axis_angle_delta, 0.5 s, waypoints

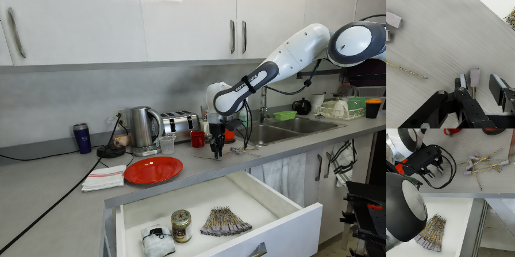R 712 -68 28, -1 0 -100, -1 100 0, 35. Camera 368 707 383, 51 -83 -24, -86 -51 -7

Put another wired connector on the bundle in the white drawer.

position: -0.1 0.0 -1.5; rotation: 0.03 0.12 0.99 0.3; gripper: 3.6
